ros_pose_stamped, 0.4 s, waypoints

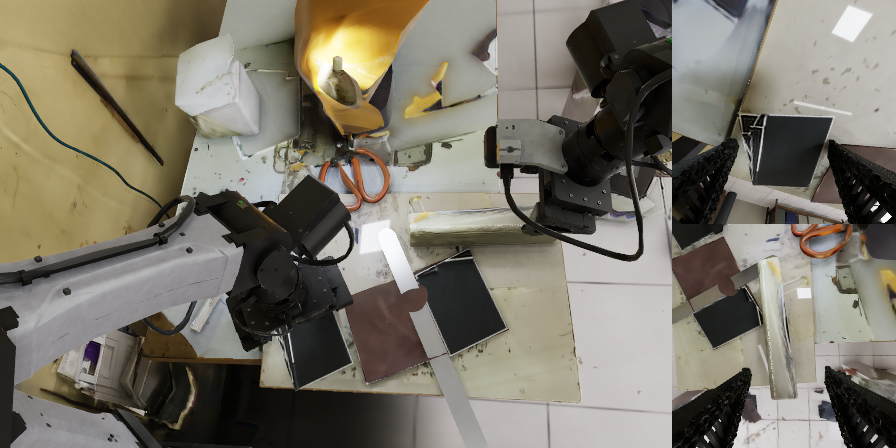R 323 -128 97, 2 40 -91, 100 -6 0, 80. L 196 155 23, 0 1 -100, 44 -90 -1, 92. Camera 5 -7 690, 43 16 -89, 6 -99 -15
right_pose: {position: {x: 0.3229, y: -0.1283, z: 0.0975}, orientation: {x: -0.713, y: -0.670, z: -0.149, w: 0.142}}
right_gripper: {position: 0.0796}
left_pose: {position: {x: 0.1964, y: 0.1554, z: 0.0232}, orientation: {x: -0.974, y: -0.228, z: -0.002, w: 0.003}}
left_gripper: {position: 0.0921}

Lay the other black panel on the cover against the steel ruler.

right_pose: {position: {x: 0.3146, y: -0.1139, z: 0.0979}, orientation: {x: -0.683, y: -0.690, z: -0.163, w: 0.176}}
right_gripper: {position: 0.0782}
left_pose: {position: {x: 0.1985, y: 0.1520, z: 0.0180}, orientation: {x: -0.975, y: -0.223, z: -0.007, w: -0.001}}
left_gripper: {position: 0.0932}
